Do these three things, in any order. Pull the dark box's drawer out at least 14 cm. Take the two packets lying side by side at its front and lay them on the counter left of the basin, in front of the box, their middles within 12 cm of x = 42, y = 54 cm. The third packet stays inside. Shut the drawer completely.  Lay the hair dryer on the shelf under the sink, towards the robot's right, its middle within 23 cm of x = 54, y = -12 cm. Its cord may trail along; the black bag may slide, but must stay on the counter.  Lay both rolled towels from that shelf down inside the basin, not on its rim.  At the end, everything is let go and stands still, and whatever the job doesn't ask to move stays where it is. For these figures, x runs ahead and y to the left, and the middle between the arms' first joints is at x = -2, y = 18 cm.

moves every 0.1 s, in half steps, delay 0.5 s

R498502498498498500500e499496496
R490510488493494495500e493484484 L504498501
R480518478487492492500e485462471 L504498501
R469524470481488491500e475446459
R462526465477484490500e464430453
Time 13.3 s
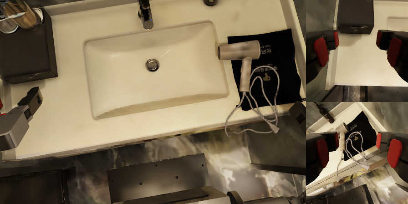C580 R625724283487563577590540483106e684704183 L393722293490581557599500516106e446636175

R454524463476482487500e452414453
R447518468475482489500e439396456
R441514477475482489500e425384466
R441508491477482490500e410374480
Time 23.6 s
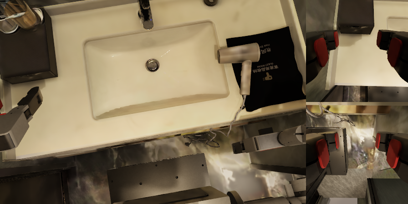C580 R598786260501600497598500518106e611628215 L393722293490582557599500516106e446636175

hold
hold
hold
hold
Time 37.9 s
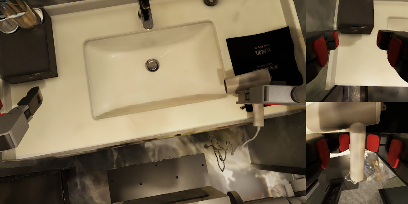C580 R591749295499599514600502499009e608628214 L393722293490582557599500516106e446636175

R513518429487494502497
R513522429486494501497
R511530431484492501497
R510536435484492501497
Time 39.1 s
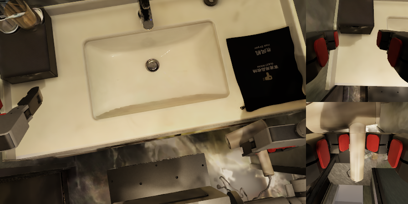C580 R597766255496599483599506513009e618628213 L393722293490582557599500516106e446636175

R486576498498496502497
R486574499498496502497
R484574499
R482574499498498502497
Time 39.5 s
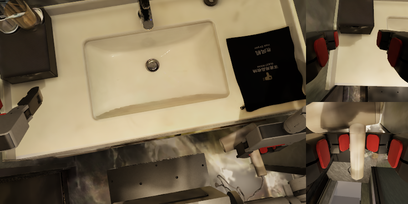C580 R595784253495597476598509516009e617630231 L393722293490582557599500516106e446636175

R482574499499498504497
R482576497501496504497
R482576499
R482574501502498502497
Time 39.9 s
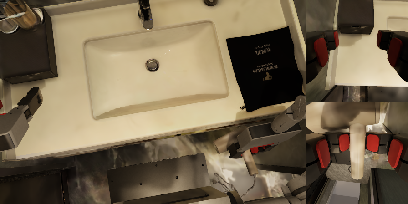C580 R592801254494597475598511519009e616636248 L393722293490582557599500516106e446636175

R482574501506498503497
R482574501508498503497
R483574505508500503497
R482574509509500504497
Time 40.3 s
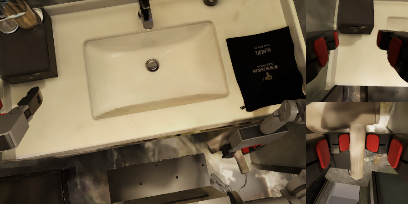C580 R589815253493597475597513521009e615644262 L393722293490582557599500516106e446636175

R484572511511500504497
R485572516511500504497
R484570521513500504497
R484570523515500505497
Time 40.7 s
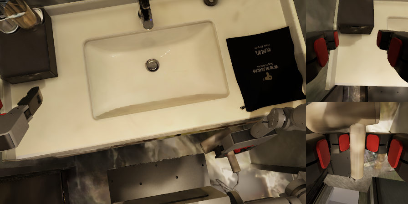C580 R584833254491597479596514522009e615658276 L393722293490582557599500516106e446636175

R485568528520502504497
R486564532522502504497e475586526
R485554538524502502497e460580519
R483546540526502503497
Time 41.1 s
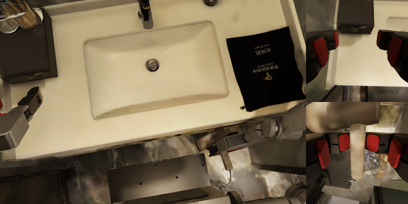C580 R581848258488599488596515524009e617675286 L393722293490582557599500516106e446636175

R488536545528504501497
R488526545528504501497
R484516544529506499497
R484510546531506499497e422584484
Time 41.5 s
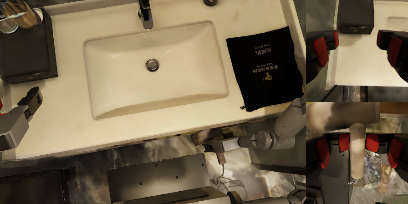C580 R578862266485599505596513524010e615694292 L393722293490582557599500516106e446636175

R481502547533508498497e416586473
R473494548535508498497
R475496550529508497497
R475500550525508498497
